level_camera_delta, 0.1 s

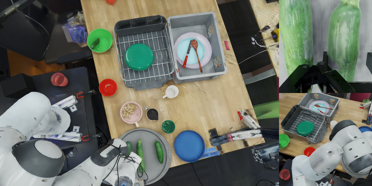R -61 1090 -212, -1 100 9, -99 0 -14, 60. Camera 1114, 0 99 16, 100 0 0

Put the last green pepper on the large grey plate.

R501497501500501500501
